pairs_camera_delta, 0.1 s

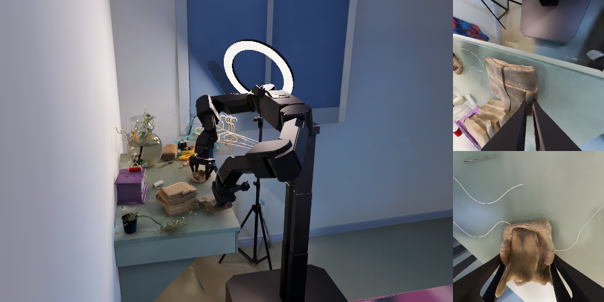R -122 121 1975, -13 99 11, -87 -17 46, 66. L -25 214 1651, -17 71 68, 34 69 -64, 8. Base. Camera 807, 0 -94 -34

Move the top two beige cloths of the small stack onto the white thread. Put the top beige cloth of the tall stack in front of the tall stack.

R: position x=+0 y=+0 z=+0 rotation rx=+0.1 ry=+0.1 rz=+0.0 grip=+22 | L: position x=+0 y=-1 z=+0 rotation rx=+0.1 ry=+0.2 rz=-0.1 grip=+40 | base forward=+0 left=+0 turn_left=+0.0
